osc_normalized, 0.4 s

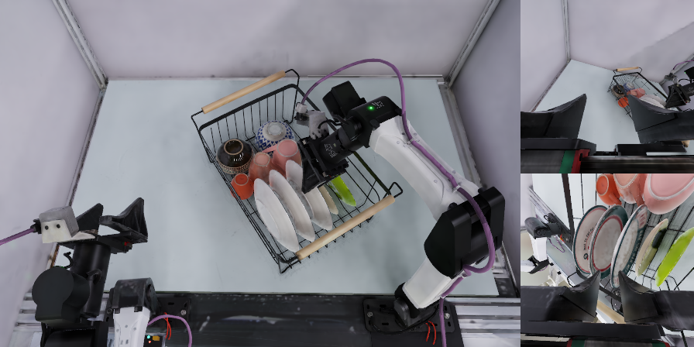R 248 -77 195, -1 56 -83, 55 -69 -47, 35. L 129 296 321, 100 1 6, -1 -95 32, 85. Camera -176 13 958, 51 3 -86, 2 -100 -2

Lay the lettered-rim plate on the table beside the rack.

[-0.011, 0.002, -0.017, -0.001, 0.017, -0.002, 0.19, 0.000, 0.000, 0.000, 0.000, 0.000, 0.000, -1.00]
